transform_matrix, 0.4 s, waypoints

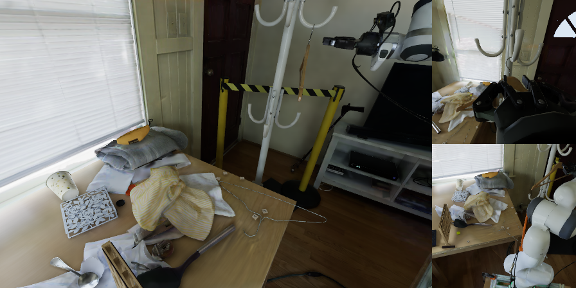R 688 -161 583, 79 61 0, 61 -79 5, 48. Camera 146 672 642, 72 -47 -52, -52 -85 5
matrix: -0.031 0.608 0.794 0.688 0.044 -0.792 0.608 -0.161 0.999 0.054 -0.002 0.583; gripper: 0.048

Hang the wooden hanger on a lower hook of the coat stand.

matrix: -0.039 0.607 0.794 0.727 0.050 -0.792 0.608 -0.122 0.998 0.064 0.001 0.582; gripper: 0.034
